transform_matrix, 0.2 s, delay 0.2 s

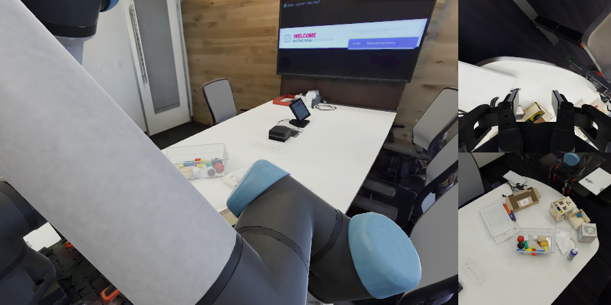R 297 -375 200, 5 55 -84, -63 66 40, 44. Camera 67 -512 636, 69 56 -45, 62 -78 -3
matrix: -0.775 -0.631 0.045 0.297 -0.509 0.664 0.548 -0.375 -0.375 0.402 -0.835 0.200; gripper: 0.044

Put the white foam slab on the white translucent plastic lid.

matrix: -0.875 -0.293 0.385 0.339 0.178 0.545 0.819 -0.413 -0.450 0.786 -0.424 0.119
